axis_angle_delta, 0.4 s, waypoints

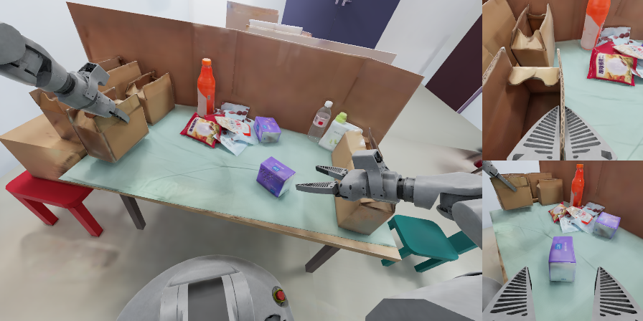R 400 -360 147, 69 44 -57, 53 -85 0, 119. L 744 245 162, 55 -28 -79, -45 -89 0, 4. Base. Head -15 44. Camera 45 11 603, 69 -24 -69, -22 -97 12

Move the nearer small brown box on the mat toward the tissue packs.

right rotation: -0.19 0.96 0.20 0.1
left position: -1.2 0.1 2.8; gripper: 0.0
base: 0.0 0.0 0.0
head: 0.0 -0.1
